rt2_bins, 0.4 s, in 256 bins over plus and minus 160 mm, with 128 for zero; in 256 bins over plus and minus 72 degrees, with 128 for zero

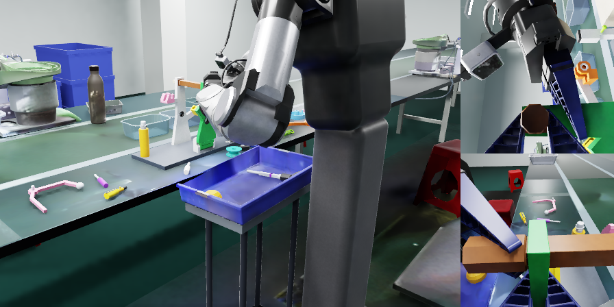R 406 77 178, -2 97 -25, 100 2 0, 12. L 386 62 223, 72 -70 1, 1 0 -100, 24. Camera -569 1004 473, 64 -69 -33, -73 -68 1

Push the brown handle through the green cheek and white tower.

0 129 127 128 128 128 128 186 128 128 128 128 128 128 255
